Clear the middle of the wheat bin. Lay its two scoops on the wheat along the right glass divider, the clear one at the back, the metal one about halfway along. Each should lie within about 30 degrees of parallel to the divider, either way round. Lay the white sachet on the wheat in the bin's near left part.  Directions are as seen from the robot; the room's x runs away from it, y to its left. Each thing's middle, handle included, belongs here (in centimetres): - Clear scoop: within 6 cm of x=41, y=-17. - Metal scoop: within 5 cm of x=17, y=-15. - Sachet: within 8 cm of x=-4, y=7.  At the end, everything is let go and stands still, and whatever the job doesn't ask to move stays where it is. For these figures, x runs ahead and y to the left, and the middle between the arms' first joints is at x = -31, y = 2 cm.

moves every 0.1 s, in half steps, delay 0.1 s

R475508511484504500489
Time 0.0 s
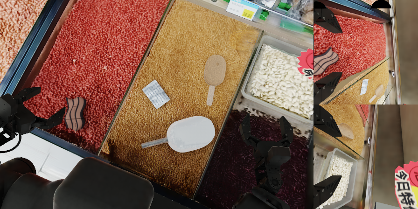C576 R595740309509528596600499491108e536729177 L417741321548557566580502440108e376700194

R449514521468508500489
R427502534466504499480e550502533
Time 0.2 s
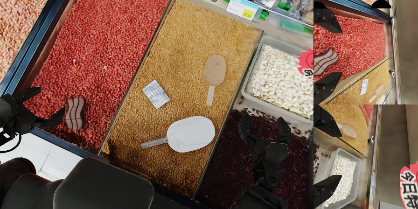C576 R593743309512537592599499487104e537730178 L417741321548557566580502440108e376700194

R427502534467504497485e557506558
R427506534465502496480
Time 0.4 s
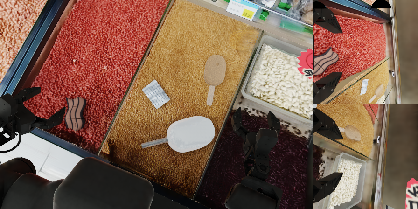C576 R586744311515549586599497484093e541730183 L417741321548557566580502440108e376700194

R427504539466504499486
R433500540466506499481
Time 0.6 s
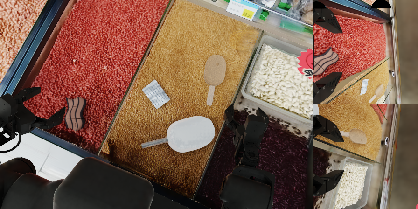C576 R580747313517560578598494483082e545731192 L417741321548557566580502440108e376700194

R431498539476504498486
R459500527479502500491
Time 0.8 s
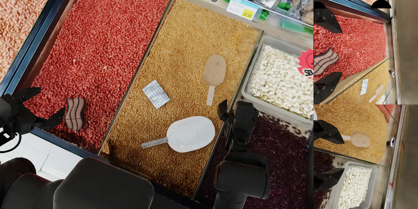C576 R573748317519567572598492482071e547732203 L417741321548557566580502440108e376700194

R464512519468508500487e589454597
R453516522456510500490e573448630
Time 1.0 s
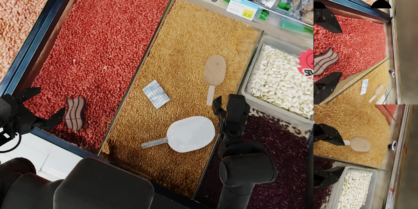C576 R569749320519570569598491482065e552730208 L417741321548557566580502440108e376700194

R459508516462508501492e565452609
R457508519468506500500e548456592
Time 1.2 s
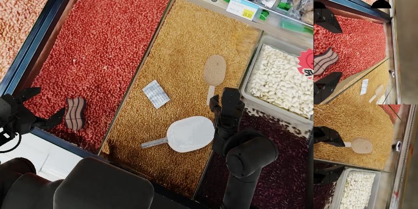C576 R565751321520575563598490481058e556728214 L417741321548557566580502440108e376700194

R461512519473506498500e536464574
R464518519482504499500e522474550
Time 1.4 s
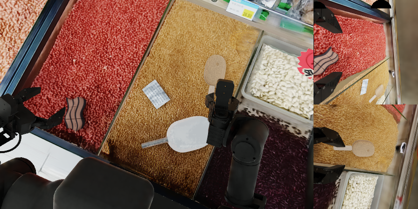C576 R561751323521580556597489479056e560725221 L417741321548557566580502440108e376700194

R477514512492500498500
R488514509
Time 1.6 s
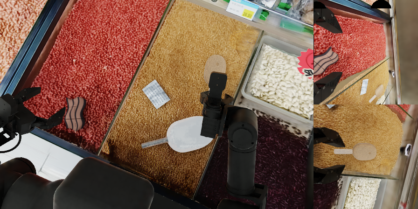C576 R558753325522583552597488479056e561723225 L417741321548557566580502440108e376700194

R487516511e522488499
R485516510e530484496
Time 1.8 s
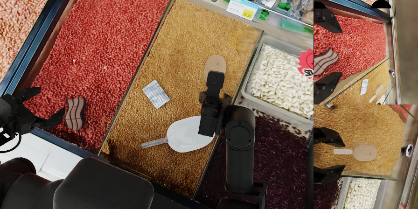C576 R557754326522583551597487479056e562722226 L417741321548557566580502440108e376700194

R495512504
R494510506
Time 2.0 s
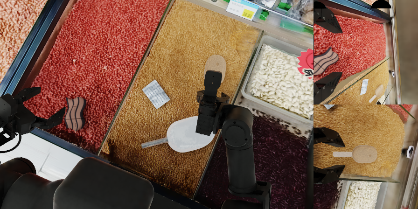C576 R556756326522583551597487479056e564721226 L417741321548557566580502440108e376700194

R492512507e518488501
R489512507e521488500
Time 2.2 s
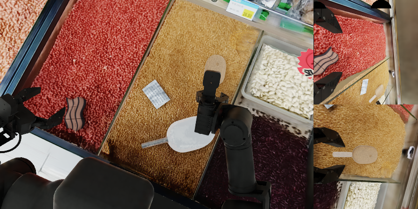C576 R555757327523583551597487479056e565720226 L417741321548557566580502440108e376700194

R495510504
R498506503
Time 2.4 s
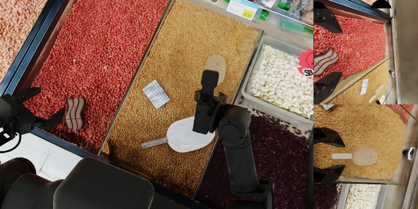C576 R554758328522583551597487479056e567719226 L417741321548557566580502440108e376700194

hold
hold
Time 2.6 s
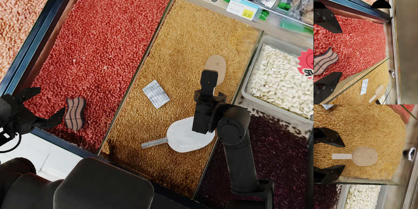C576 R554758328523583551597487479056e567719226 L417741321548557566580502440108e376700194

hold
R505526507501498503500
R513550514501498505500
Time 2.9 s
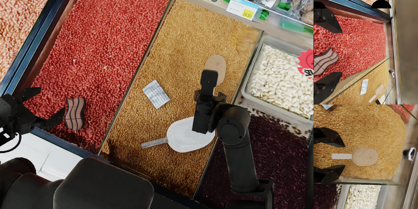C576 R554758328523583551597486479056e567719226 L417741321548557566580502440108e376700194

R519566511
R515566511
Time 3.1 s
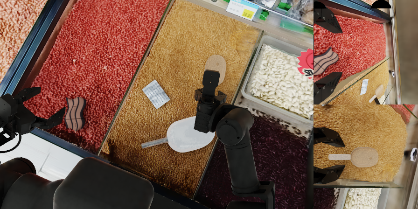C576 R555764331520583553597489480056e567719225 L417741321548557566580502440108e376700194

R507544504
R505526499
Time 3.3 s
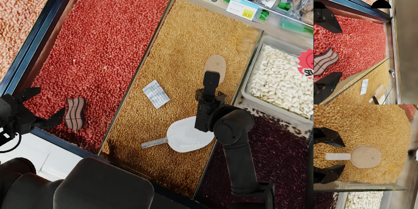C576 R556770332520583552597489480056e568719224 L417741321548557566580502440108e376700194

R505520503
R503514499498500499460
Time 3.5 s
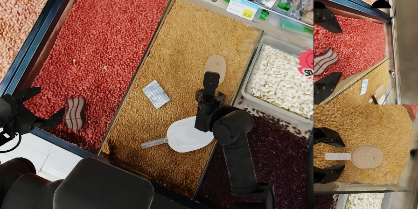C576 R557772332520583552597489480056e568719224 L417741321548557566580502440108e376700194

R502506497498500499460
R501500498500500500460
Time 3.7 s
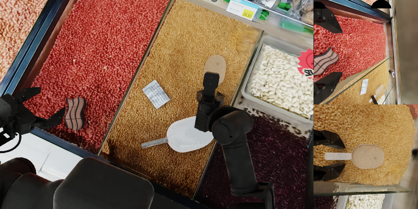C576 R557773332520583552597489480037e567719224 L417741321548557566580502440108e376700194

R500500500499500502472
R500502500500500500479
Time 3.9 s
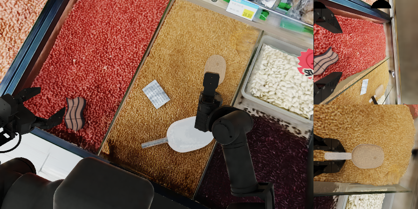C576 R557773332520583552597489480022e568719224 L417741321548557566580502440108e376700194

R501500498500500500479
R499502497500500500479
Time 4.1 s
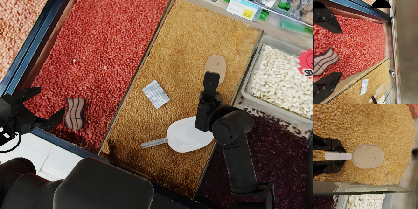C576 R557773332520583552597489480022e568719224 L417741321548557566580502440108e376700194

R498488499
R500474500
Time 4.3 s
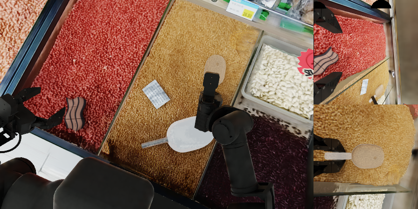C576 R557773332520583551597489480022e568719224 L417741321548557566580502440108e376700194

R502450508
R504434514
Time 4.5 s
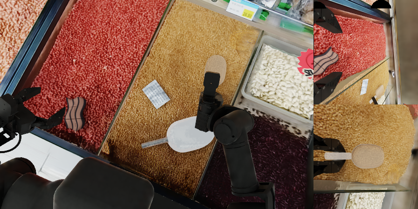C576 R557770331520584551597489480022e568719225 L417741321548557566580502440108e376700194

R502452513
R499480509
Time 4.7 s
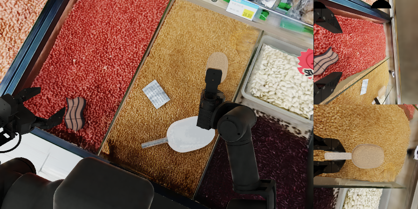C576 R558765332520584551597489480022e568718227 L417741321548557566580502440108e376700194

R496498502
hold
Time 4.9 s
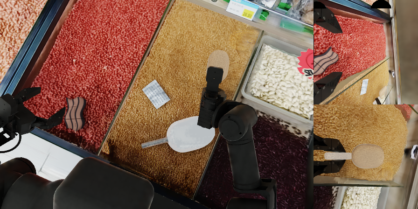C576 R558764333521583551597489480022e568718227 L417741321548557566580502440108e376700194

hold
hold
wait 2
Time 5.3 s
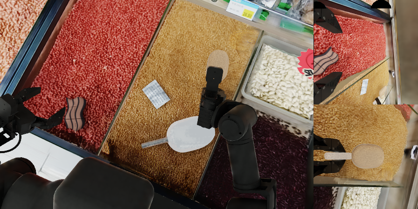C576 R557763333520583552597489480022e568718228 L417741321548557566580502440108e376700194

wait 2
R511486520498504503490
R521472540499508506490
R532466557500512507490
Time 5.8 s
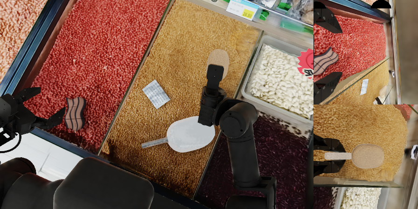C576 R558763334520584551597490479022e568717229 L417741321548557566580502440108e376700194

R532474560499512509490
R530482561499512509490
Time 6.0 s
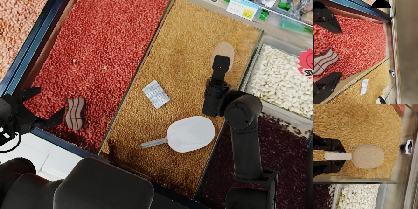C576 R561759341519585550596493475022e567714236 L417741321548557566580502440108e376700194

R531484562498512508490
R532488560498512508490
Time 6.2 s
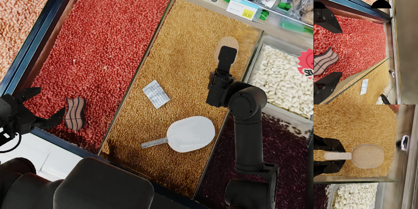C576 R564758347519586548596496471022e566711241 L417741321548557566580502440108e376700194

R531490562500512507490
R520494537500508504490
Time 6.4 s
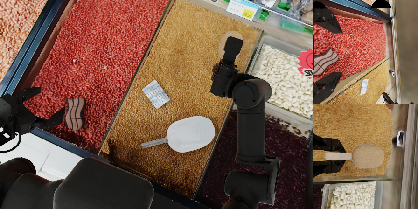C576 R567757353518586547594498467022e566707247 L417741321548557566580502440108e376700194

R517500531498508503490
R517508535497508505490
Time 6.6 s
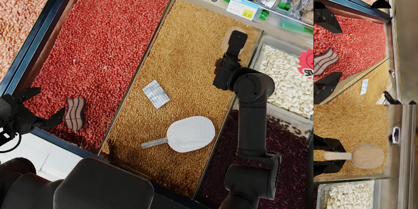C576 R569757357518587546593500464022e565704250 L417741321548557566580502440108e376700194

R519506536500508504490
R512500523
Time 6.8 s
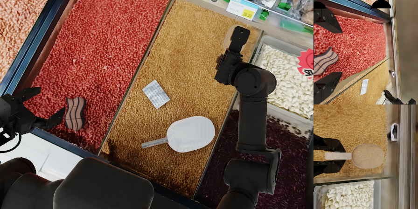C576 R571758360517587545592501462022e564701253 L417741321548557566580502440108e376700194

R509510512
R507516511499502502490e504484509
